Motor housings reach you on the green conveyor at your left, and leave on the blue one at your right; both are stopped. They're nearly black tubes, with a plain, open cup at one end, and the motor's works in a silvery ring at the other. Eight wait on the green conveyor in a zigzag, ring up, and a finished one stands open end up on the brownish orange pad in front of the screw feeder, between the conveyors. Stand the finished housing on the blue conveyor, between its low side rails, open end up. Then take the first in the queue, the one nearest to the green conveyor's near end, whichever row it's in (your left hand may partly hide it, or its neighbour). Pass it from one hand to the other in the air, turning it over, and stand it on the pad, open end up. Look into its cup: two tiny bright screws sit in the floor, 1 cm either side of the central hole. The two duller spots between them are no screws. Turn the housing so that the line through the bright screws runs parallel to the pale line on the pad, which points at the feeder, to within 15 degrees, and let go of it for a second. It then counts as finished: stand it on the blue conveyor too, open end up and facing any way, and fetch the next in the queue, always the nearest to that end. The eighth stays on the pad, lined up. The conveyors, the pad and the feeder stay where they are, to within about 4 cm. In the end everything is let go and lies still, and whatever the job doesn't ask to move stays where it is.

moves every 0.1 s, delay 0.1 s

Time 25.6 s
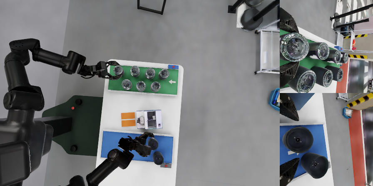C586 R520795184567572482473501404095e411735141 L467791313581558511514499401069e336722323

R482475515513495497500 L490459485485498498490
R483479513515495498500 L495466483483498498490
R483483514516494498500 L498472483483498497490e487505490
R485482513517494498500 L500478482482498497490e491508491
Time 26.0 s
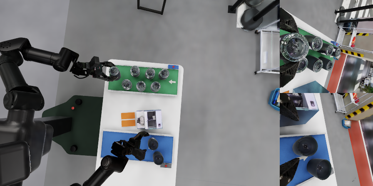C586 R513785191570571500480519404095e407737130 L463777306581558500516477404069e329719321

R484484512516495498500 L502479480481498497490
R485484513516495498500 L504480478482498497490
R484485515517495498500 L504482477482498497490
R485484514517495498500 L505484475481498497490
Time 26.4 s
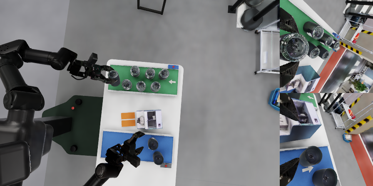C586 R507778197571566522489542410095e401741122 L463770297583554486518451415069e326722318

R484485514516495499500 L505486475481498498490
R484485514516495499500 L506487474481499498490
R484485514516495498500 L507488474481498498490
R484486514516495498500 L507490475480498498490
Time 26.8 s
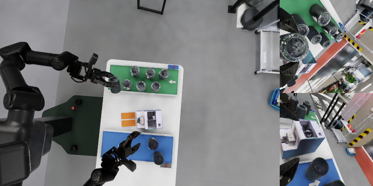C586 R501772204571556543497563422095e394744116 L465764286584547473518429432069e327726316

R484486514516495499500 L507491474480498498490
R485486515516495499500 L508492474481498498490
R485486515516495498500 L508492472481498498490
R485486515516495499500 L508492472480498498490
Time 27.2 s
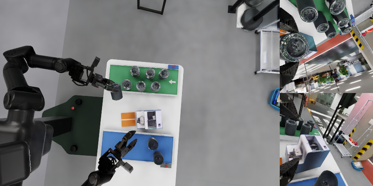C586 R494765211568542560505579439095e388748114 L468761275586536464518412455069e328732313

R485487514516495499500 L508492472480498497490
R486487514515495498500 L508493473480498498490
R485489513514496499500 L508494472480498498490
R487489513513496499500 L508494474481498498490e505524479
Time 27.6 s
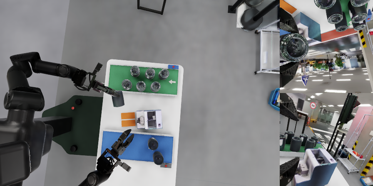C586 R489759217564525573511591459095e383750113 L471758264588523458517403482069e330739308

R488489513512496499500 L508495474482499498490
R490491512510496500500 L508494477484499498490
R490493511509497500500 L507495480486499499490
R491492510508498499500 L506496482489499499490
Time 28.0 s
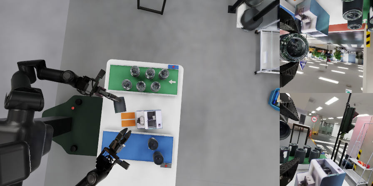C586 R484755222560511579515596475095e380753115 L474756254589511455516401506069e332747301

R492493509506498500500 L505496484492499499490
R496496505503499500500 L503497490495499499490
R496496505 L503497491497499499490
R495495506502499500500 L503497491497500499490
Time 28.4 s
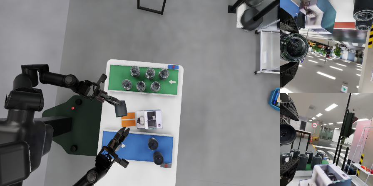C586 R482753225558506581516597482095e379754116 L475755249589506455515402516069e333751297

R495494506 L503497491
R495496506 L503497494
R495496506502499500500 L502497493499499500490
R495495506 L502497493
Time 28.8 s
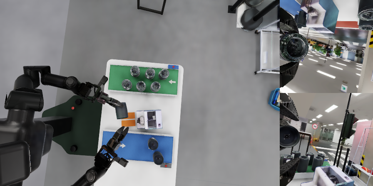C586 R480751226558504582516597484095e379754117 L476755246589505455515403518069e335752296

R497497504 L501496494
R497497505 L502497495
R496497505 L502497494499500499490
R496497504 L501497496
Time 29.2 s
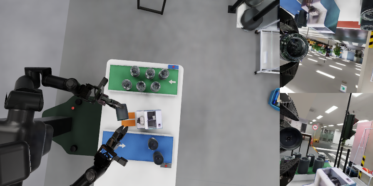C586 R479750228557503582516598485095e378755117 L477755244589505455515403519069e335753294

R498498502 L500498499
hold
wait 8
R500500503500500498500 L500500499499500502490
R499500505501500496500 L500501499499501504490
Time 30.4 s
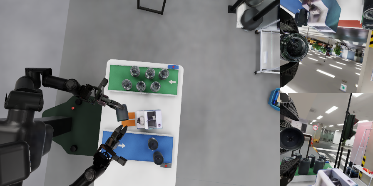C586 R479749229557503582517597485095e378755118 L477754243589505455515403520069e335754293

R497501508502498492500 L501501498499501508490
R497503510502497488500 L501500498498502512490
R497504512503497485500 L501497496497503514490
R496503513503497484500 L501499496498503515490
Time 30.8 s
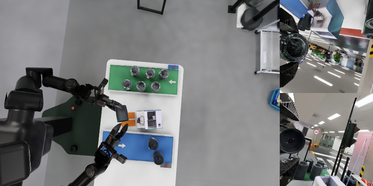C586 R478749232555492583532594489095e379756120 L476756241587516453529407522069e337754294

R497504512502498487500 L501497495498503513490
R498503510502498489500 L501497496498502512490
R498502509501499494460 L501497498498501509490
R499503508500500499460 L501496497499501505490
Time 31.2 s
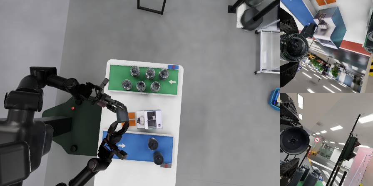C586 R476749237549479584549587493093e380757124 L476756240580531449548415523069e342756295

R499501505500499500460 L500499498
R500502502500499500460
R499502501500500500460
R499502501500500500460 L499500498
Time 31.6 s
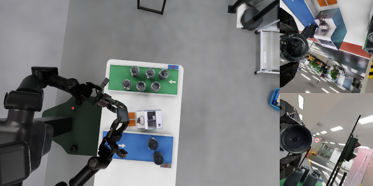C586 R476749238549479584549587493069e380757125 L477756240580533449550417524069e344756295

R499502501500500500460 L499500499500501501526
R499502501 L499500499500501500526
R500502494 L498500504500501500523
R503500487 L496502511500500500512
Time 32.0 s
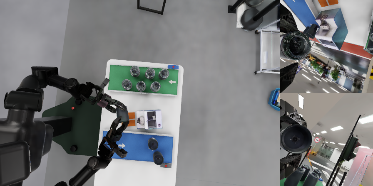C586 R476750238549479585549587493069e380757125 L476755239579533448550417523086e344756296

R505510482494502501490 L493505521502499500500
R505519483489504501490 L491506526503500501500
R504520487486506501490 L492508527508501500500
R503519491484507502490 L494509525513502498500
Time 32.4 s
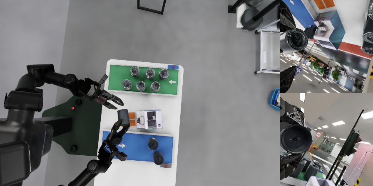C586 R477756233553489584547586482069e379756120 L473756246578534448550416520094e340753299

R500516494483507502490 L495510520515504498500
R500515495483507502490 L496509518516504498500
R500515497483506502490 L497509517517504498500
R500515498483506502490 L497510516516504499500
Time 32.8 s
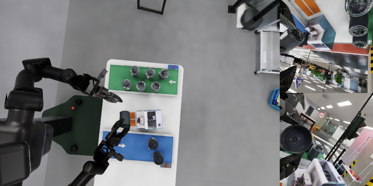C586 R478765230562513578540580455069e378755117 L472758253577541452547412499094e339747305

R501516497483506502490 L497510516516504499500
R500515498483506502490 L497510515516504498500e500491509
R500514500483506502490 L497510515516504498500e500491508
R500513501484506502490 L498510515515504498500
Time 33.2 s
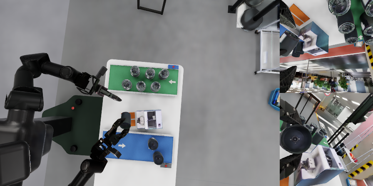C586 R479774228568536564530567432069e381754119 L471761258576549457543413476094e340743310

R501514501484506502490e509503518 L498509515516504498500
R501515501483506502490e510503521 L498510515516504498500
R501515501483507502490 L498510514516504498500
R501516500484507502490 L498510514515504498500
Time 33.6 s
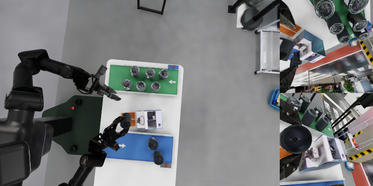C586 R479781226571553546520548414069e385755126 L470765263576555465537419454094e341739314

R500517501484506502490 L498509513515504498500
R501518500483506502490 L498510514516504498500
R501517501482506502490 L498510513516504498500
R501517502482507503490e519491529 L498510512515505498500
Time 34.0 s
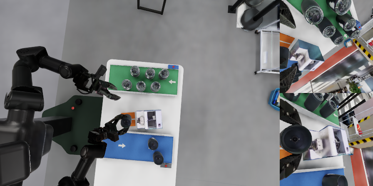C586 R479790225572565524509525404069e390754136 L470768269576559473531431435094e341735317

R501517502485506502490e518490527 L498509512515505498500
R502517501486505501490 L498510513516504498500
R502517499490504501490 L498510512516504499500
R501516502494502501490 L497511510515505499500
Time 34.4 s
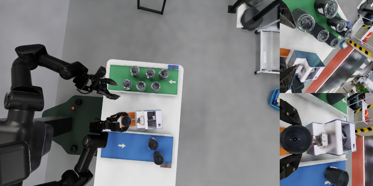C586 R479797225571570503500504400069e396752146 L470772274577561482523446419094e342732320

R501516499497501501490 L498511511515505498500
R501514499 L497512511515504498500
R501513499e503498499 L497512510515504499500
R500513500e503497499 L497512509515505499500
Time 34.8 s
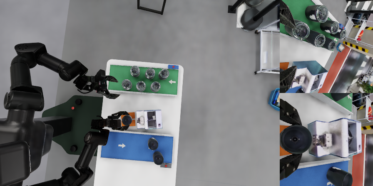C586 R479803226570571500499500400069e396751149 L470775279579561491516465408094e342729322

R501510498 L498512510515505499500
R501509497 L497513510515505499500
R501505498500501500526 L497512510513504499500
R500504498500501500526 L497512509511503499500
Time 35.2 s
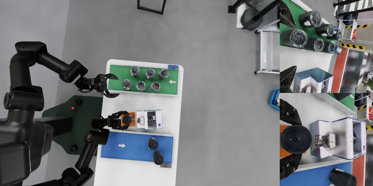C586 R479807226570571500500500400069e397751149 L470779283581559499509486401094e343727323

R501501499500501500524 L497512508509503500500
R500502499500500500513e506495498 L497511507506502500500
Re507495497 L498507506504501500500
R502500497 L498507506
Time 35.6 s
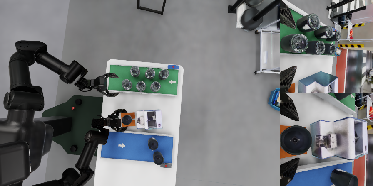C586 R479807226570571500499501400095e397751149 L469782286582557502505497400094e343726324

R501500498 L499507507502500501500
R501501498 L499506507
L499506506
L499506506501500500500
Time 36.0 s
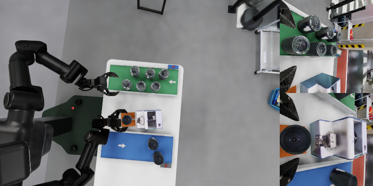C586 R479807226571571500499500400095e398750148 L469783287582557503504499400094e343725324

L499505505
Re504496498 L498504503
Re504496499 L499502503
L499502503
